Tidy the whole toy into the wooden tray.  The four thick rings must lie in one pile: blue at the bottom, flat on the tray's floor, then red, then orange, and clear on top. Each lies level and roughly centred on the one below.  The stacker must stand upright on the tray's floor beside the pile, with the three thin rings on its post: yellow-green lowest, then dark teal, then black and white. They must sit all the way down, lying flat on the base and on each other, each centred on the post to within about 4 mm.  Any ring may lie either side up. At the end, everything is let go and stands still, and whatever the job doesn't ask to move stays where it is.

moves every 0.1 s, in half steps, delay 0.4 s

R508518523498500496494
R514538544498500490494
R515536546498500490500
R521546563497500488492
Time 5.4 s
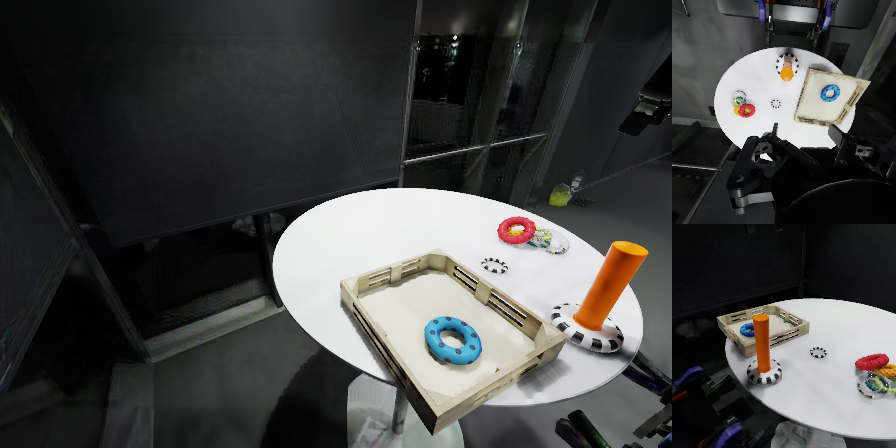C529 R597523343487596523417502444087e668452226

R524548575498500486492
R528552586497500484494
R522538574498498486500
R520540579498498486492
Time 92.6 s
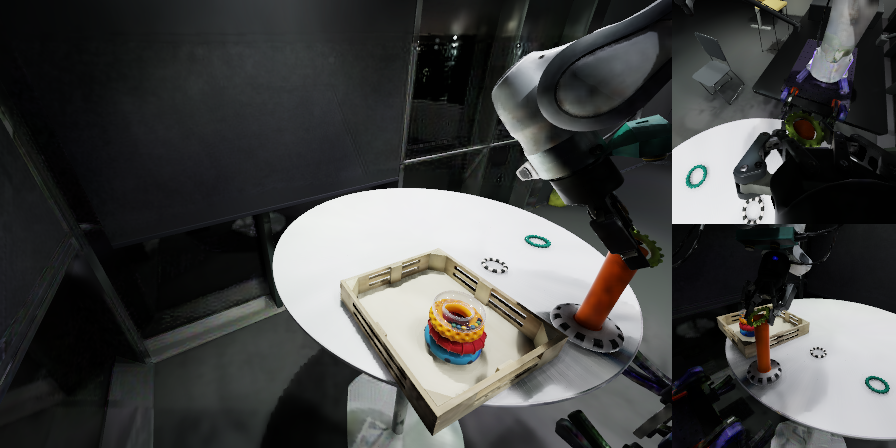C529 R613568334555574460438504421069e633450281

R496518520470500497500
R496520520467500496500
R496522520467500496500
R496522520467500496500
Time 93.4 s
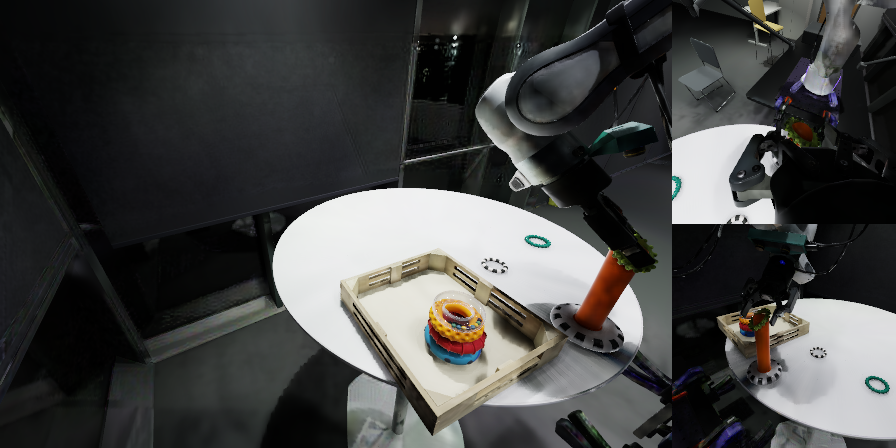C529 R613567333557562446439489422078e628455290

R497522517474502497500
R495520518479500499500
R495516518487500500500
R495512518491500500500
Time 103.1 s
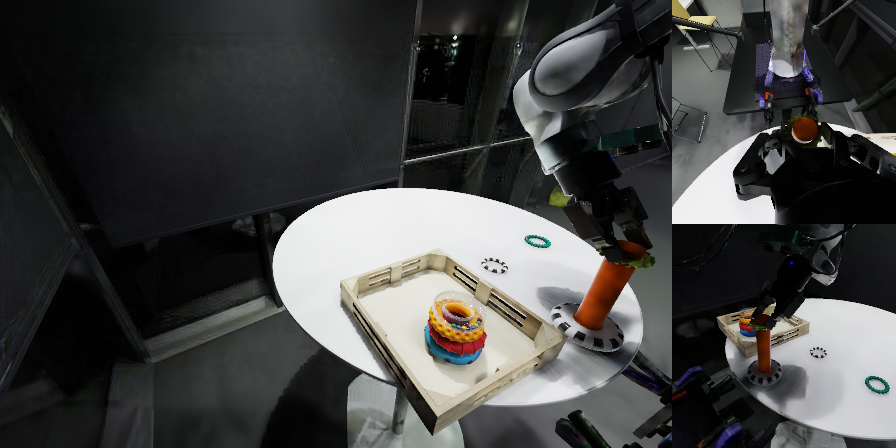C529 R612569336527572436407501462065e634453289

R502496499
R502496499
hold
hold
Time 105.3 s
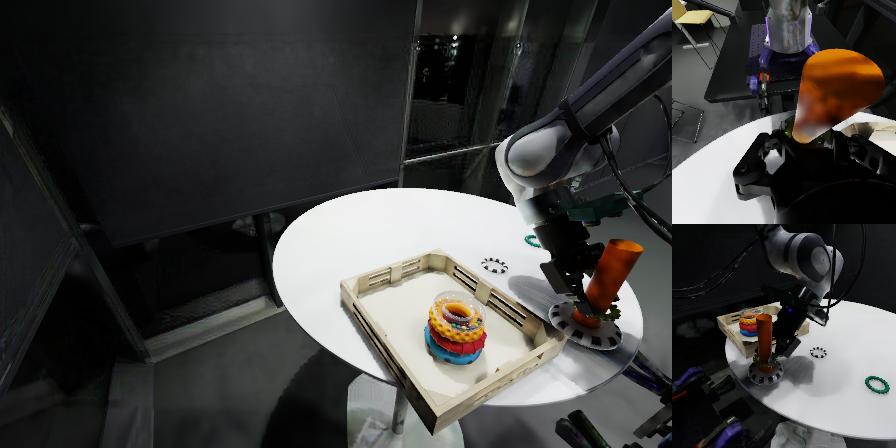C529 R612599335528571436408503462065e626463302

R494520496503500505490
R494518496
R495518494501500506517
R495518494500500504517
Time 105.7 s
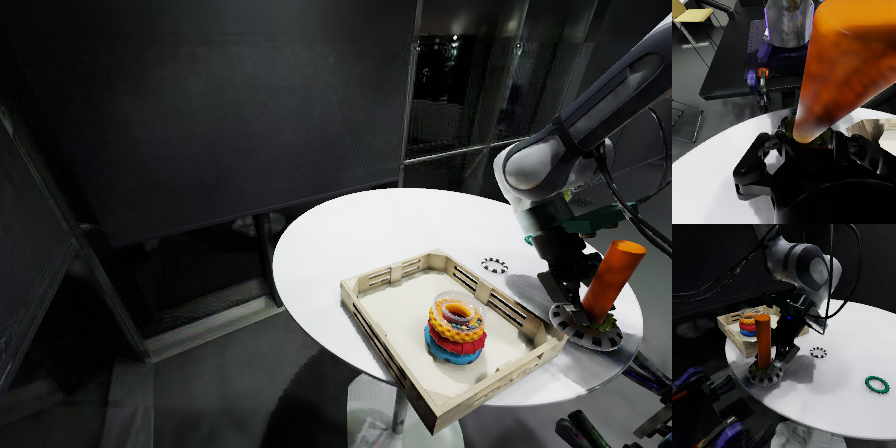C529 R612603335528571436408503462065e625465304

R497516493500500504517
R499512494501500502512
R501508497
hold
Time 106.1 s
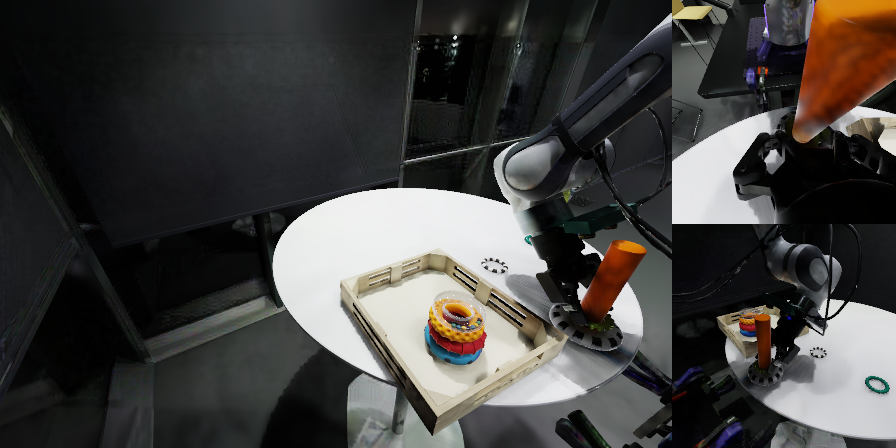C529 R611604335527572436408502462070e625465304

hold
hold
hold
hold
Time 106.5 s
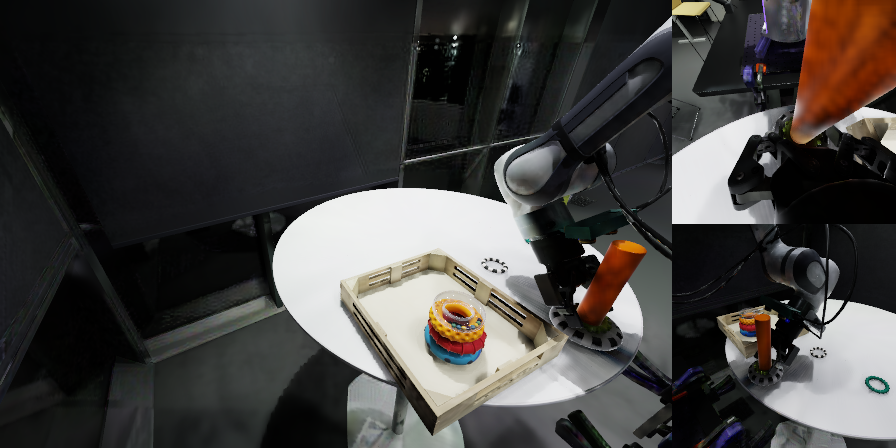C529 R611605334527572436408501462082e625466304

hold
hold
R494488512
R492478521
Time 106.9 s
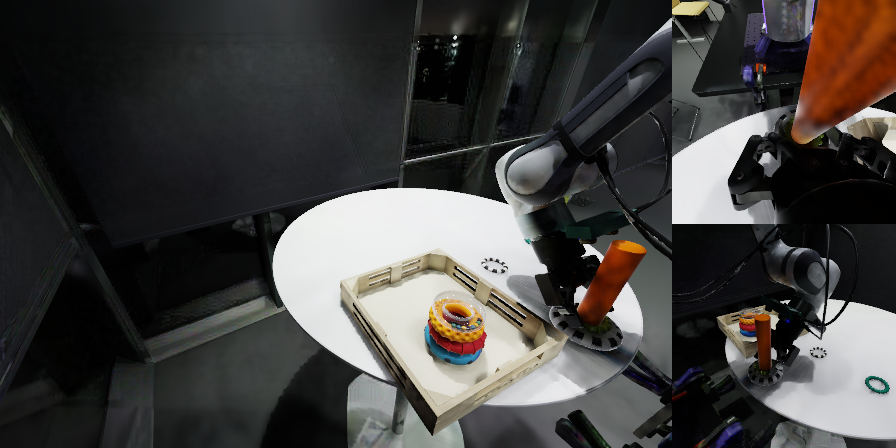C529 R611606335526572436407501462082e625466305

R483468548500498500500
R477460568
R480462565497496499500
R493472579496488497500
R505482586494478496500
R513490593493474494500
R523496600492470493500
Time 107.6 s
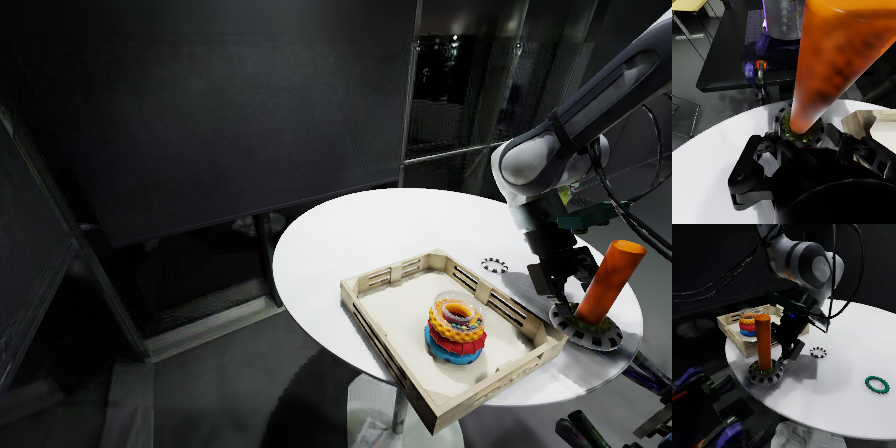C529 R608601342525574438407500462082e625466305

R531500603494466492500
R537502606494464492500
R530502583495472494500
R533500584495472494500
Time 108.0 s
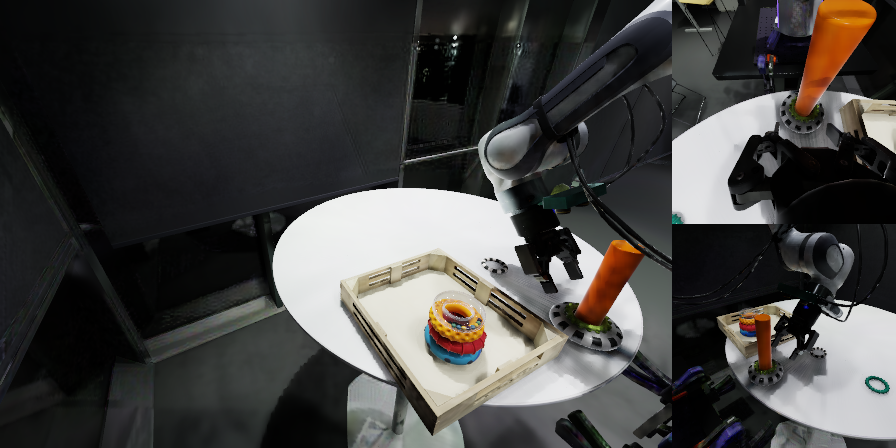C529 R608599353531574441412499453082e624470309

R537498588495470494500
R542496598496466491500
R534496581496472491500
R535498583496472491500
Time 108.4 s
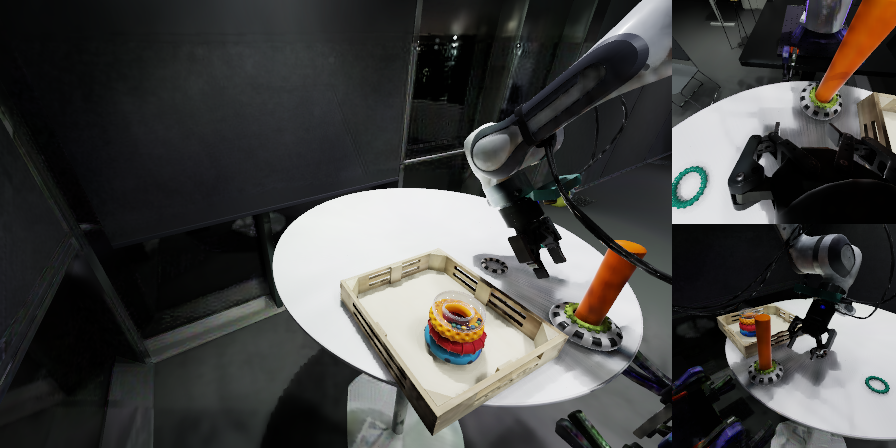C529 R612600365539574446420499440082e622476314

R537498587496470491500
R544498597497466493500
R536498580497474493500
R537498582497474493500
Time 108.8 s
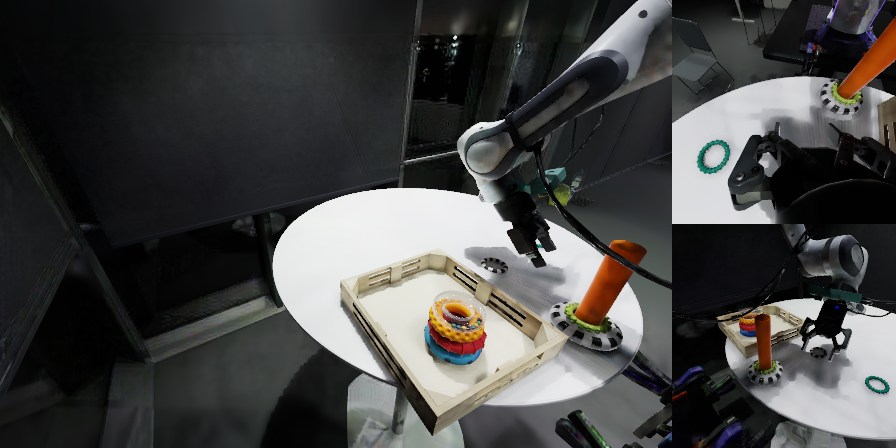C529 R617600376547574452429499430082e621481317

R537498588497470493500
R543496599498466490500
R532496582498474492500
R530498583498474492500
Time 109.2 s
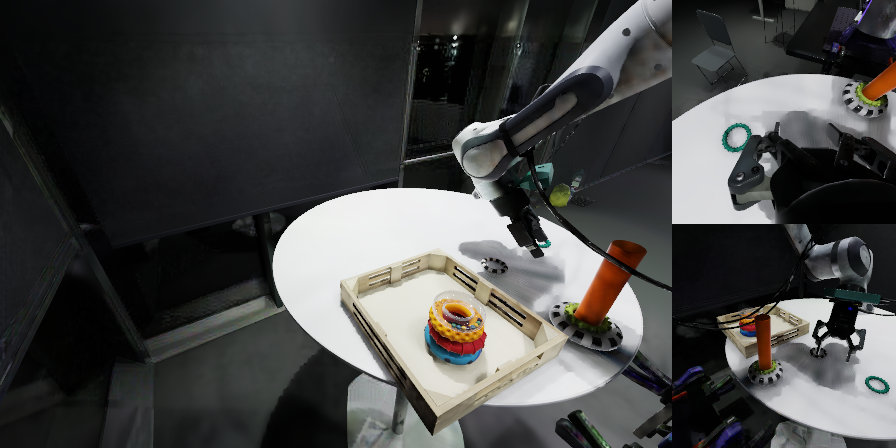C529 R622600387553574458440499420082e621486321

R529500579499474494500
R528498578499474494500
R525500572501478493500
R522500565501480493500
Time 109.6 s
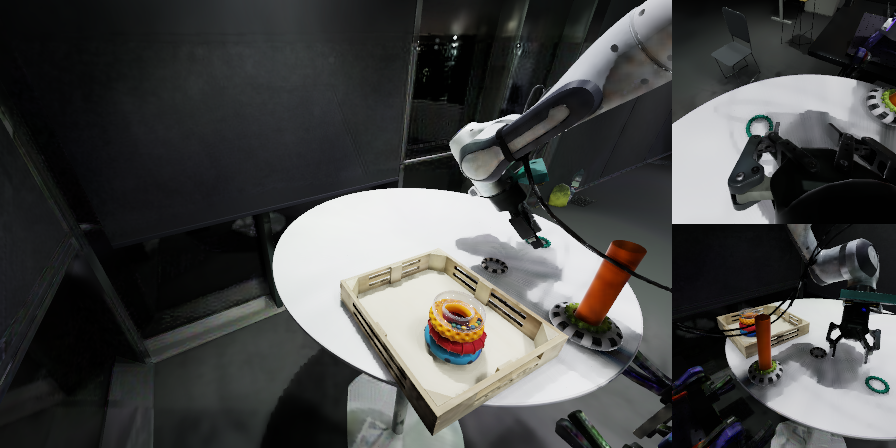C529 R626600397559573465450499414082e621490323

R515500555502484495500
R512500549502486495500
R512498543502488495500
R512498543502488495500
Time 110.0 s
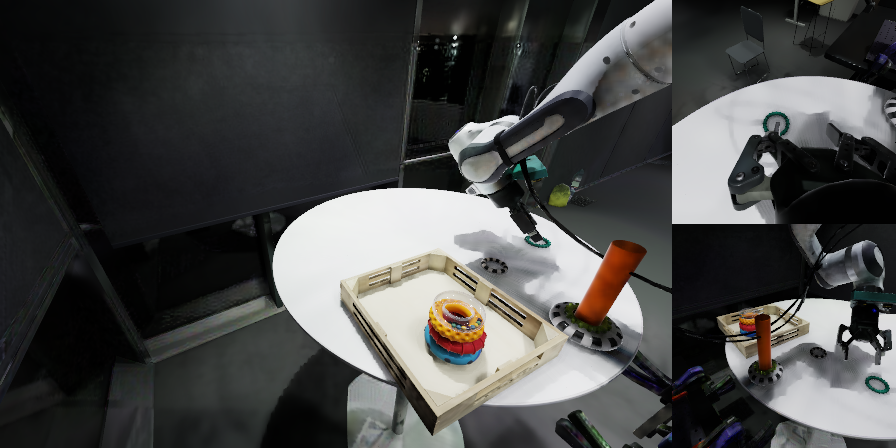C529 R630600406563572471460498409082e621494325

R511498541502488495500
R511498541502488495500
R512498539502488495500
R509498533502490495500
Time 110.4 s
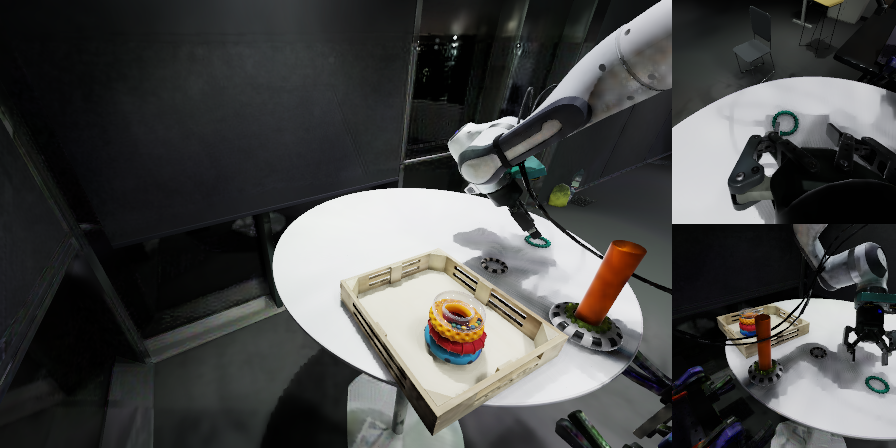C529 R632601410564572473464498407082e621497326

R507498528502492495500
R504498522504494494500
R503496521504494494500
R503496521504496494500
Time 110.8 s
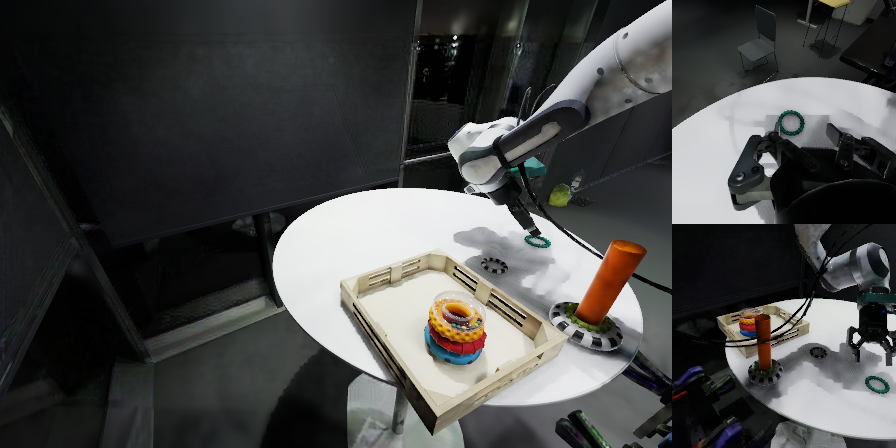C529 R633601413565572476467498406082e621498327

R502496519502496495500
R501498517502496495500
R501498511
R498498505
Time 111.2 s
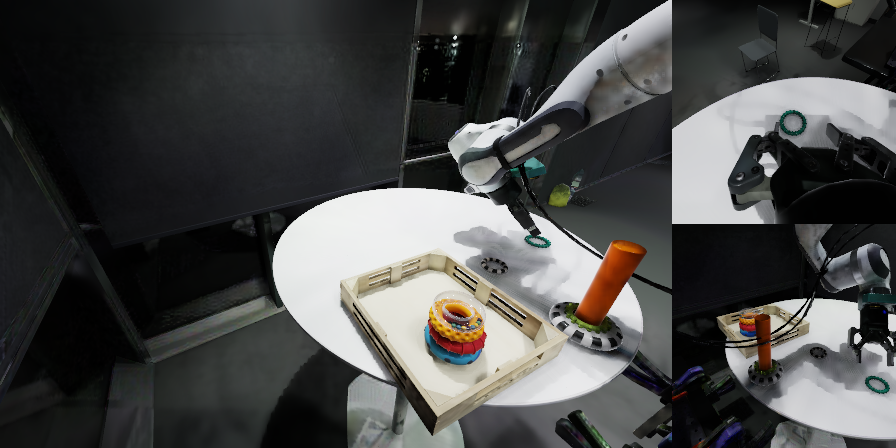C529 R633601413565572476468498405082e621498327

hold
R499496498
R503496496
R504496494
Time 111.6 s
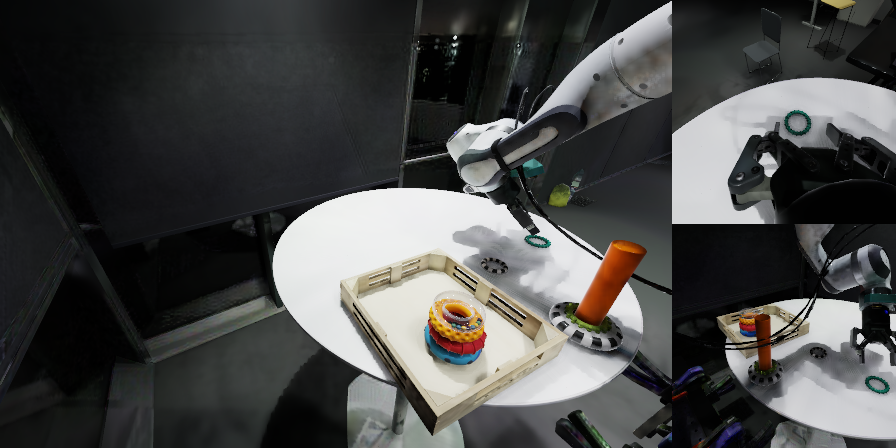C529 R634601416567571478470500405082e621500327

R504496494
R502496495
R500498496
hold
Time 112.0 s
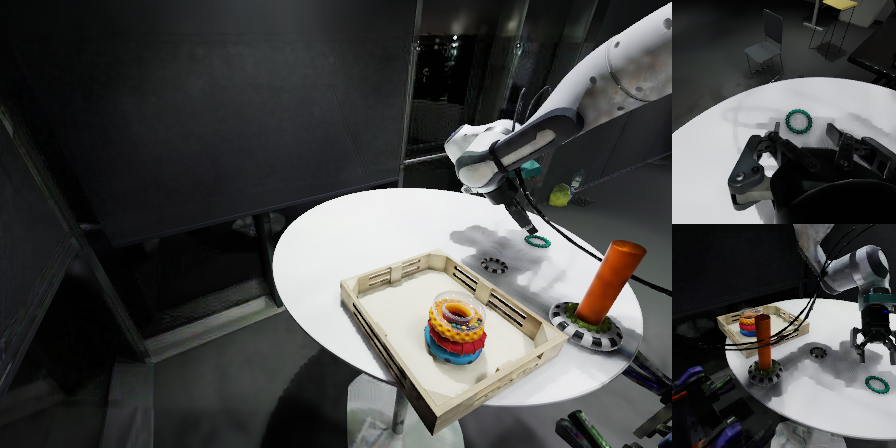C529 R633601416568571479470500405082e620501327

hold
hold
R511510495
R523522492
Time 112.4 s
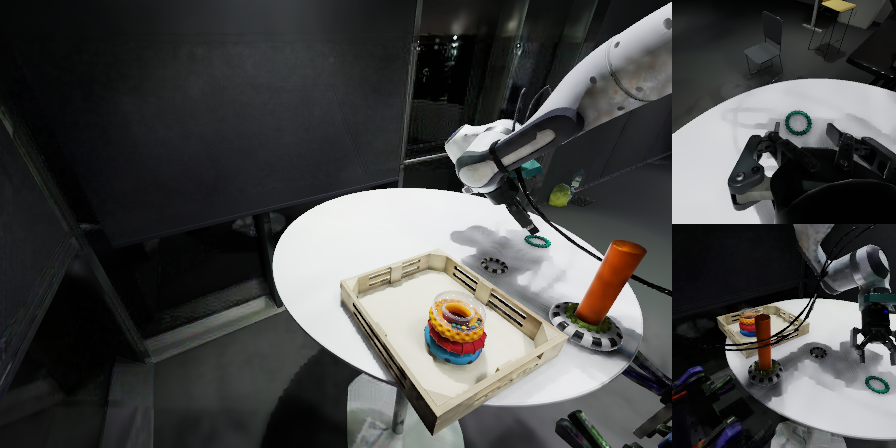C529 R634601416568570478470500405082e620501327

R538542486
R550558483
R545564488
R535562490
R520550495
R510536498
R503524501
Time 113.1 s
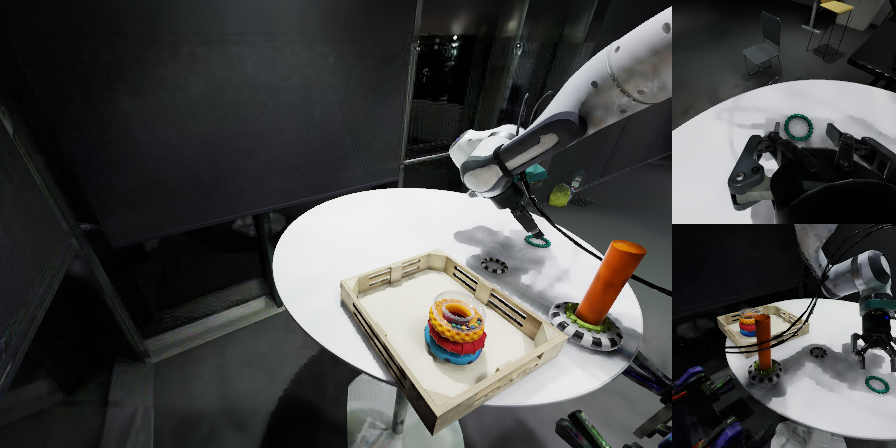C529 R638605414568570477469498405082e621501328

R501516502507500501500
R501512502507500501500
R503512501507500501500
R502512499
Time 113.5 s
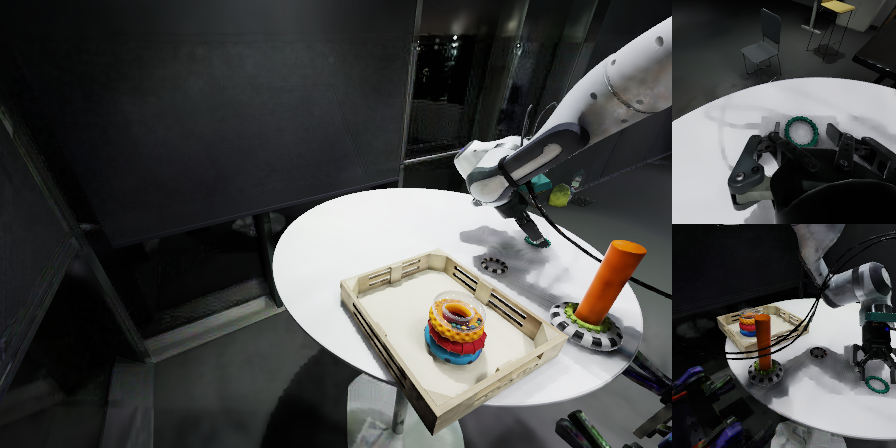C529 R641611413568570476470497405082e622502329

R503510496
R503504496503502501460
R501498497500502500460
R501494497500502500460
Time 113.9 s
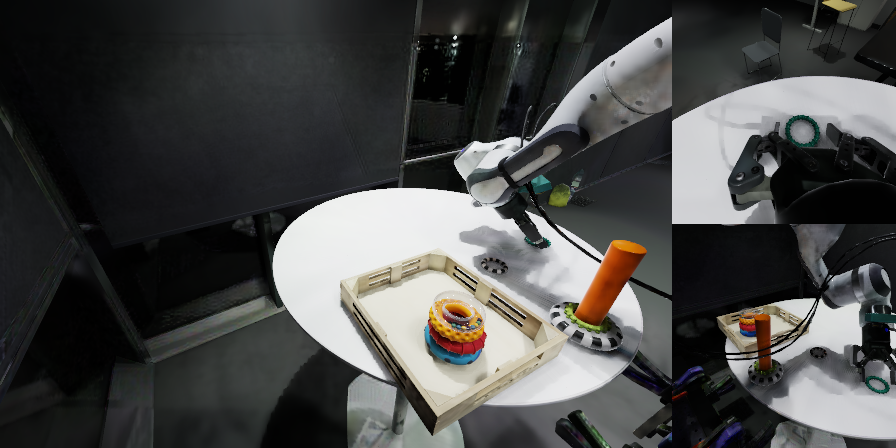C529 R641612413568570478470498405082e622502329

R498498496498502501460
R500500496498500501460
R498500496498500501460
R498500496498500501460
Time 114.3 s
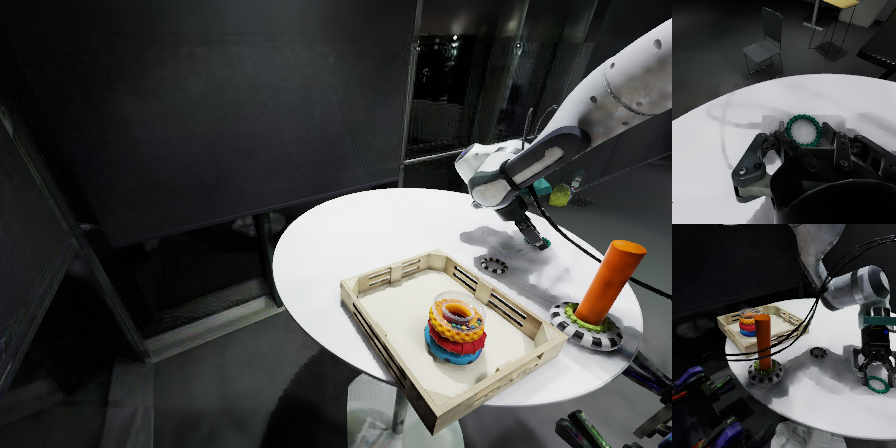C529 R642612414568570479470500405065e622502329

hold
hold
hold
hold
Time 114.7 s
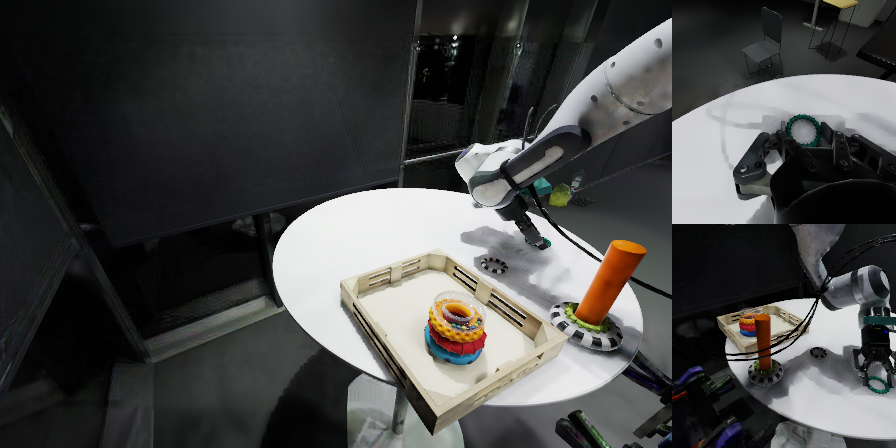C529 R642612413568570478470500405065e623501328

R499484498
R499468498
R493434486500500504490
R490404469501500506490
R480384434501500511490
R470374404502500514490
R461378375504500518490
R455388358505500520490
R455398349508500521490
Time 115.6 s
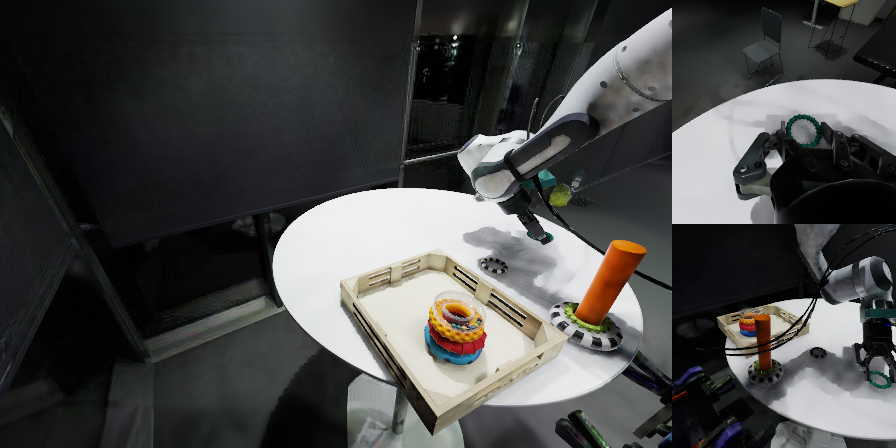C529 R641603412566572479469501405064e624492325

R458404345508500523490
R459408347508500523490
R459408349510500522490
R459410353510502522490
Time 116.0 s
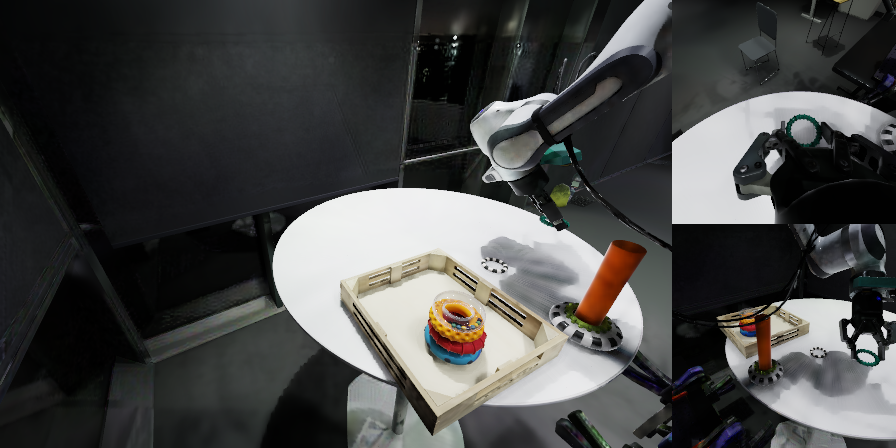C529 R635586396561577479469499405064e627472312

R457412354511502523490
R460426373510502522490
R463438389511502519490
R465448404510502517490
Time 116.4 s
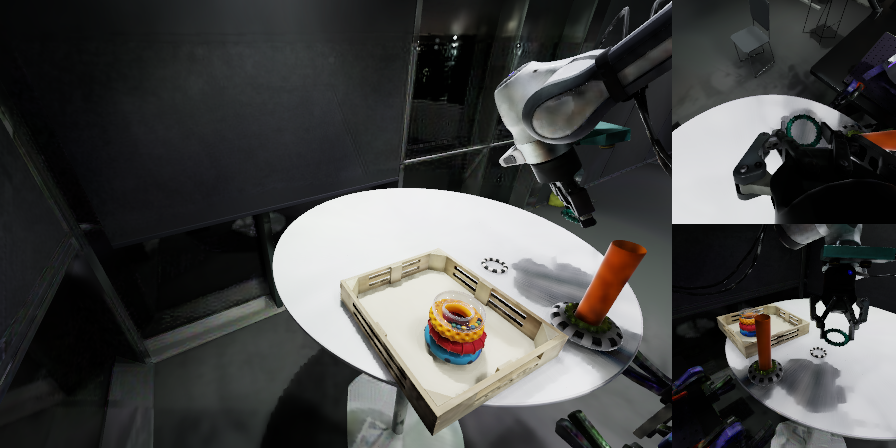C529 R629573375554582481470498405064e634456293

R474464431509502514490
R470474437508502512490
R469482444508502512490
R464486448508502512490
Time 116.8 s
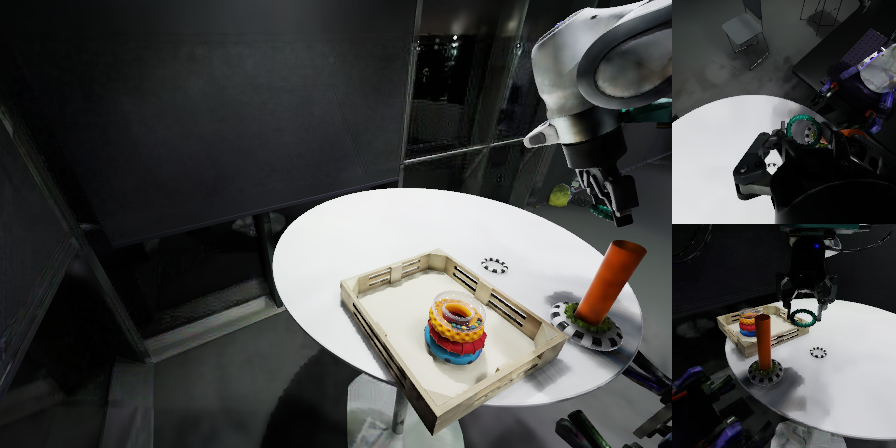C529 R624562356547587483470498405064e642447275

R465488455508502512490
R469488462507502510490
R475488474506502508490
R476490482506502508490
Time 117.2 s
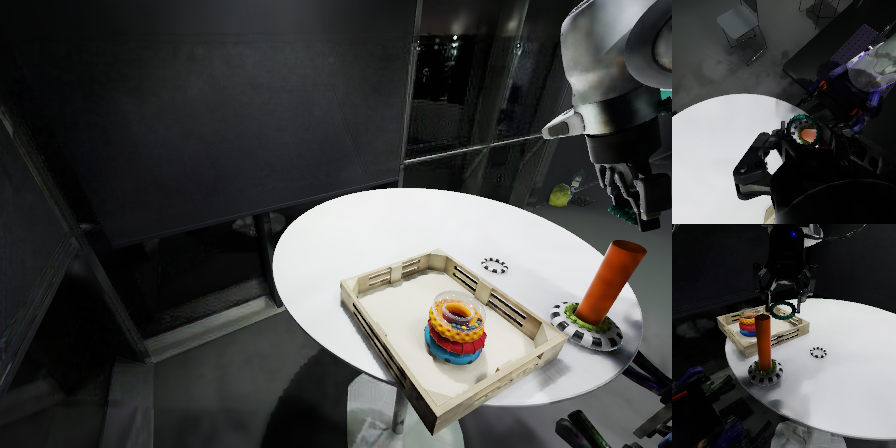C529 R620560346543589485470498405064e647445265

R476492487505502506490
R477494489503502507490
R475496490503502507490
R476496491503502507490
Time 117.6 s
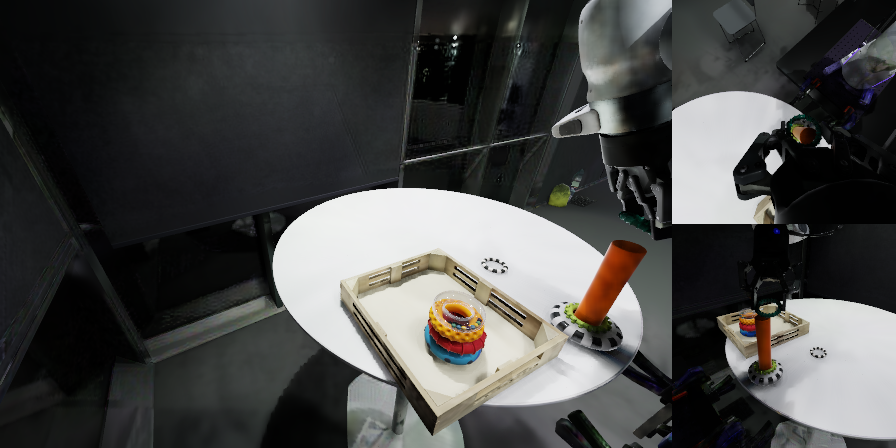C529 R618559340541590486470499404064e650444259

R476494491505502506490
R479492497505502506490
R480492500505502506490
R483492506504502505490
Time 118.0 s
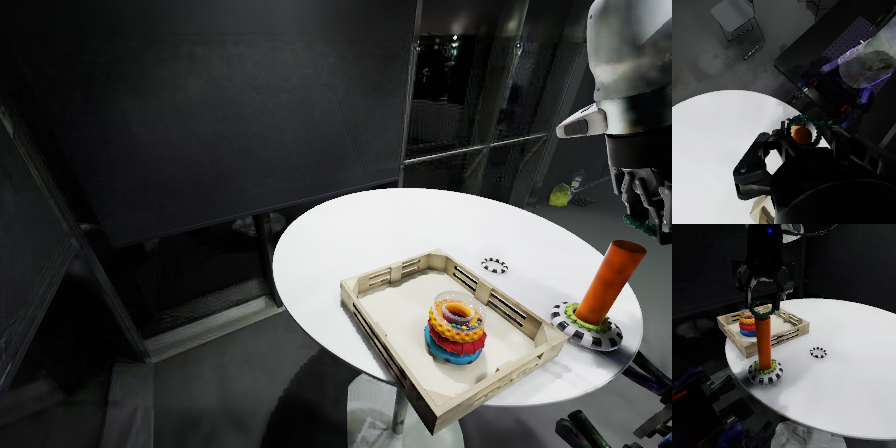C529 R617559338540591486471499404064e651444257

R484492508504504505490
R482492509504504505490
R483492510503502505490
R486492509
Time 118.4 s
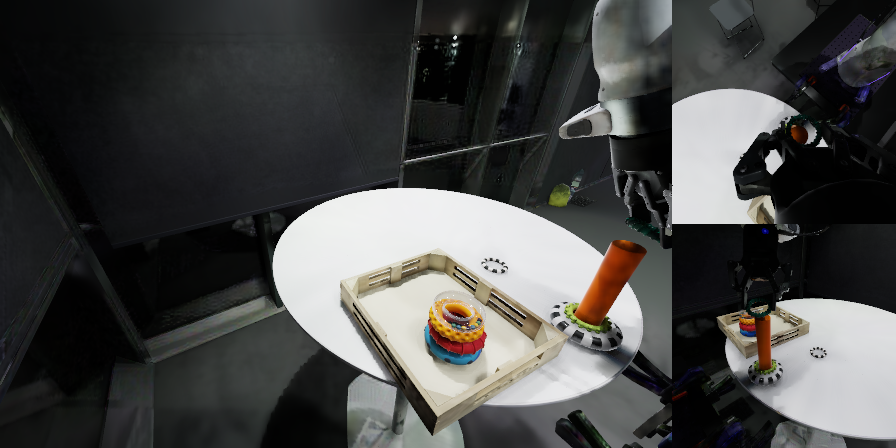C529 R616559336539591487471499404064e652444256

R490494507
R494494505
R496496506
R498498505
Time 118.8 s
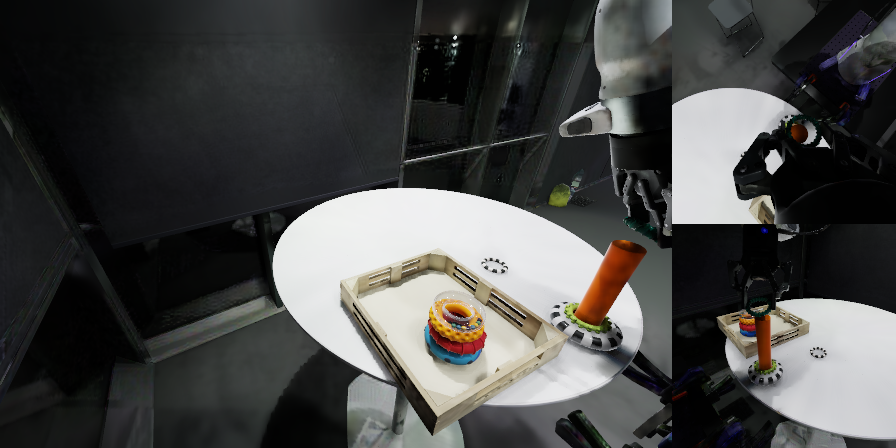C529 R615559336538592488470500405064e652444255

R500498504
hold
hold
hold
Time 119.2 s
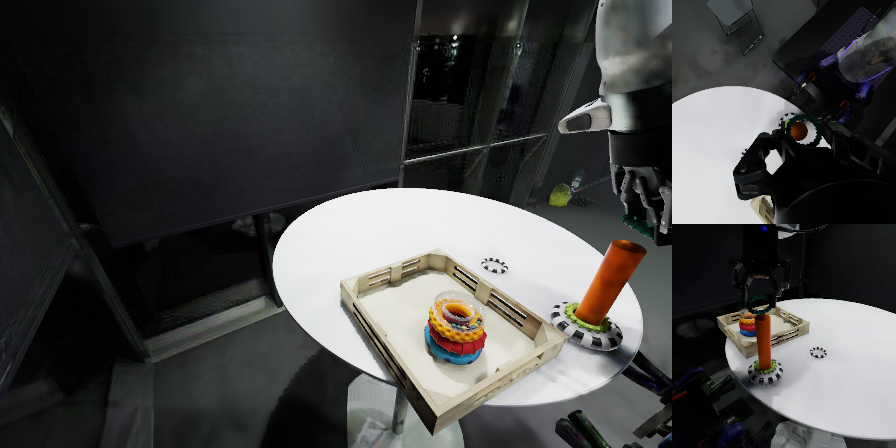C529 R614558337536592488470500405064e652444255

hold
hold
hold
hold
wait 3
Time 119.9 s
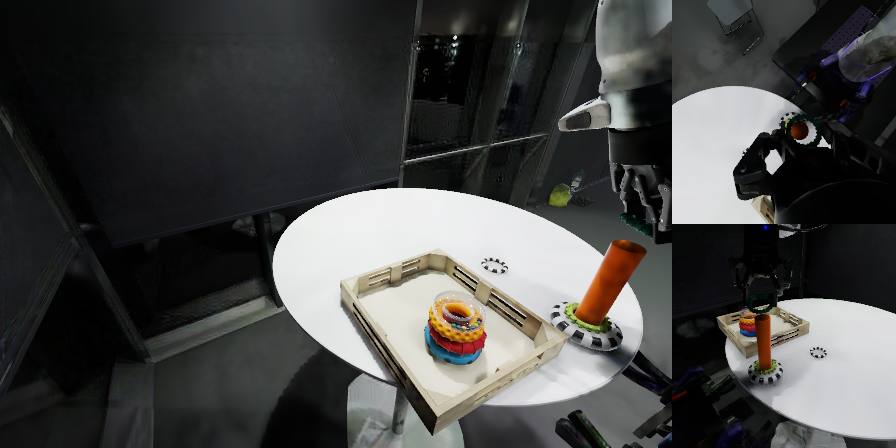C529 R614558337536592488469500405064e652444255

hold
hold
hold
R500508500502500499490
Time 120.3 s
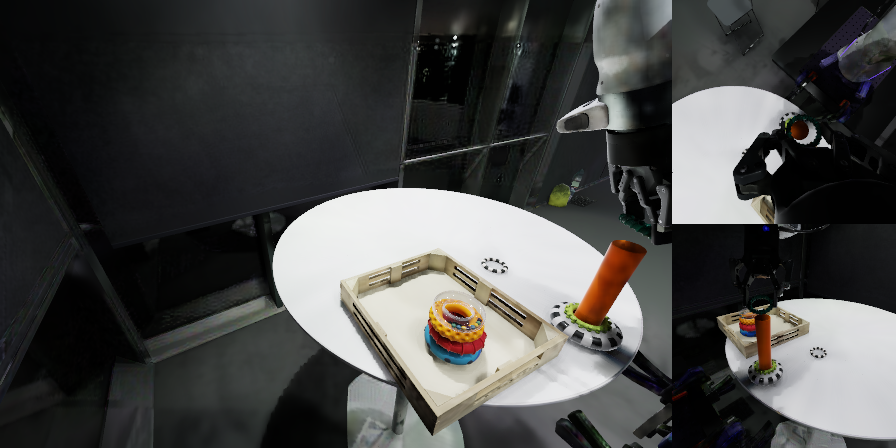C529 R614558337537592488469500405064e652444256

R500516500504502500490
R501528502508504498490
R502538504511504499490
R502542504513504498490
R504544503511504499490
R502538504510502498490
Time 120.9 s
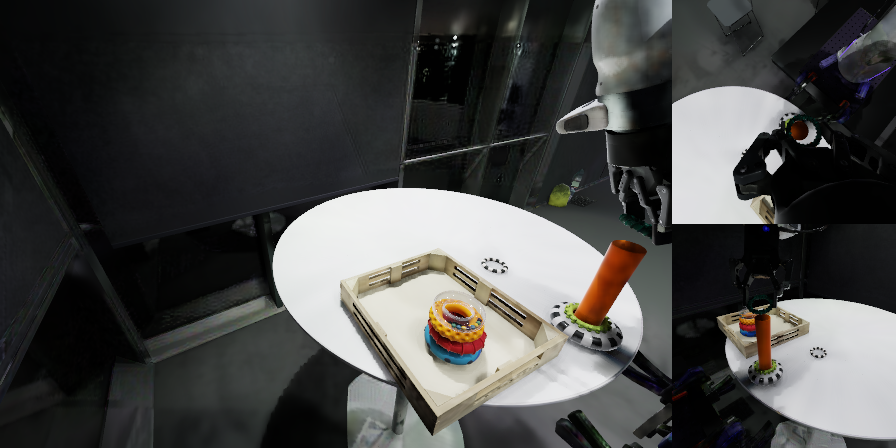C529 R614559337537592487469499405064e651444256

R499532507509502496490
R494524510509500491490
R490520511507500486490
R490516511504498480490
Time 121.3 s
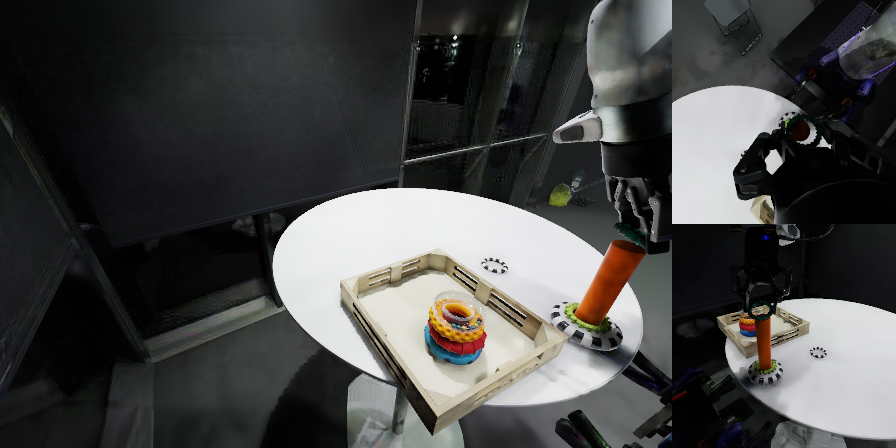C529 R614563337537592488468500405064e650444258

R491512513501498475490
R495510513499500470490
R497510512498500468490
R500512513498500468490
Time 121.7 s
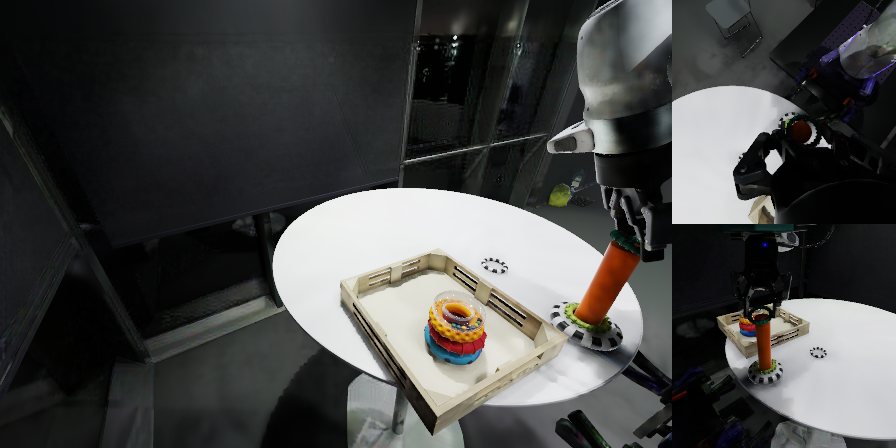C529 R613566336540591488468501405064e648444261

R502512513498500468490
R503514512498500468490
R503514512498500468490
R502512513500498471490
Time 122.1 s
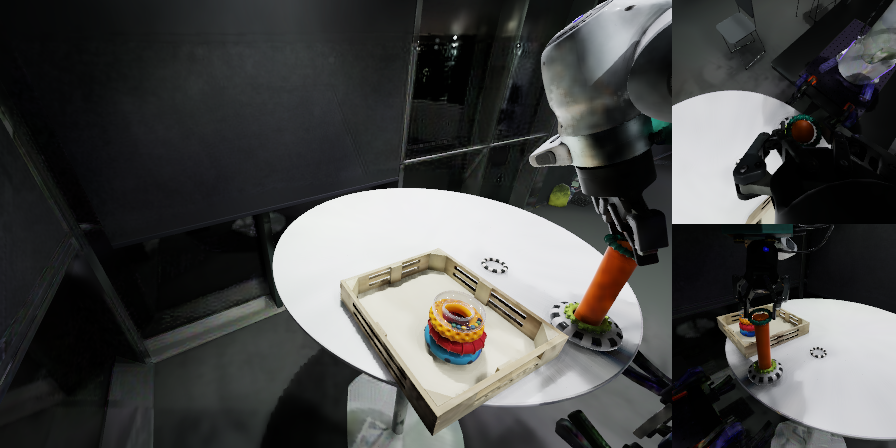C529 R612567336551584485469501405064e642446268

R500510513502498477490
R499506512503498483490
R499500512506500488490
R501498511506500493490
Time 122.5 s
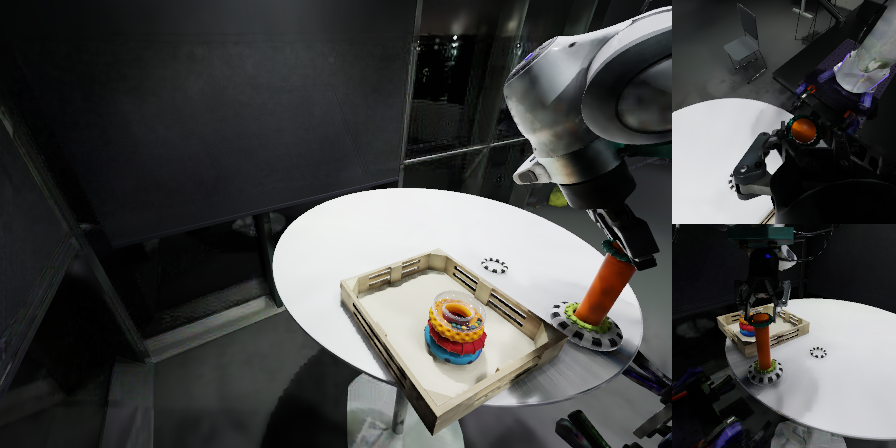C529 R613569336561577481469501405064e637447274

R502496510506500495490
R502496508507500497490
R503498505507500497490
hold
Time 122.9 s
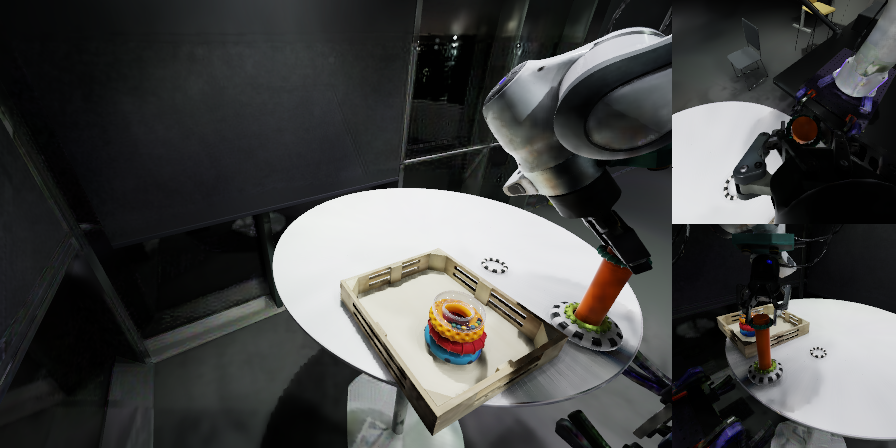C529 R612570337566572480470501405064e632449278

hold
hold
R504502500
hold
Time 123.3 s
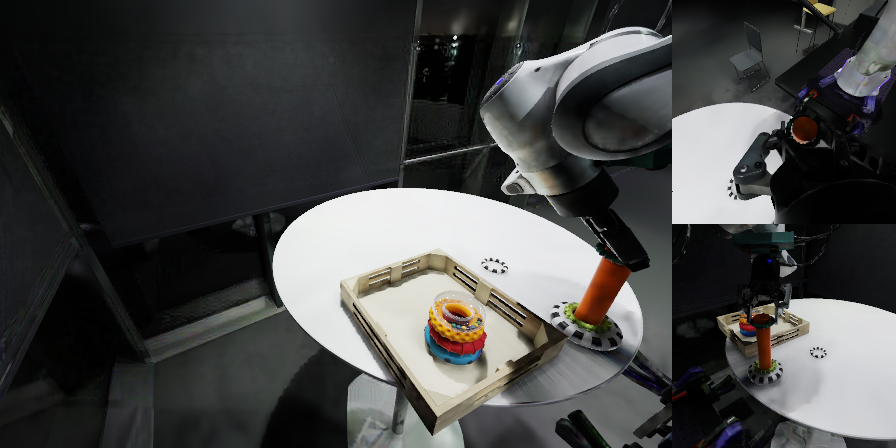C529 R612569338568572482470505405064e632450278

hold
hold
hold
hold
